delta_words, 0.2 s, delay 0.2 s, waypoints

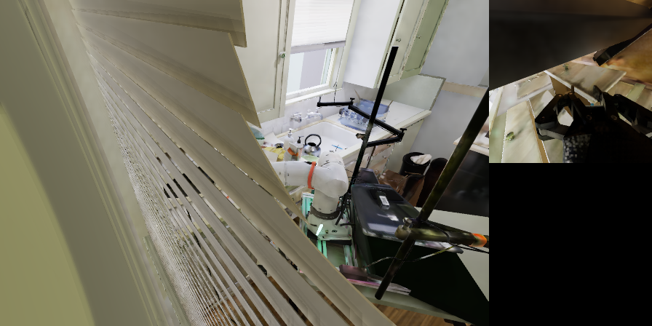R 272 1325 883, 55 57 61, -58 78 -21, 49. Camera 938, 0 56 83, 100 0 0

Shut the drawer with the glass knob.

R left 63 down 9 away 96 tipaway 5 ccw 7 tipleft 4 open 1
